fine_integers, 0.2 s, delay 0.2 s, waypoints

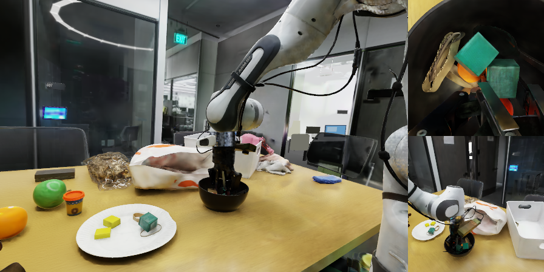R 433 -74 34, -14 3 -99, -97 22 14, 35. Camera 91 481 320, 62 -77 -13, -77 -63 7
43341,-7411,3382,19040,-23813,-1665,3544

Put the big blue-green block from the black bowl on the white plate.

43529,-6815,10370,18877,-23896,-1799,4
